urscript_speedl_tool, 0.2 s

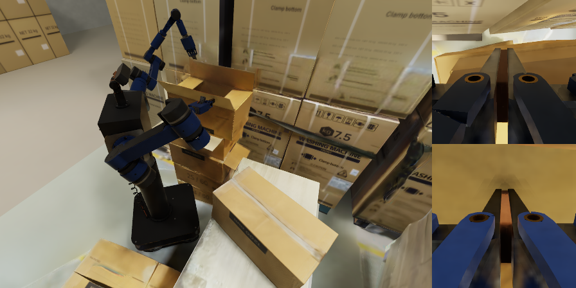R -19 586 1058, 54 16 83, 84 -11 -53, 0. L -159 533 1600, 35 94 2, 80 -28 -53, 0. Camera 1150, 0 66 75, 100 0 0

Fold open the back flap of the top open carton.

speedl(in_tool([0.046, 0.016, 0.040, -0.01, 0.01, 0.01]), a=5) # right
rq_move(255) # right
speedl(in_tool([-0.012, 0.027, 0.017, 0.06, -0.15, 0.03]), a=5) # left
rq_move(255) # left
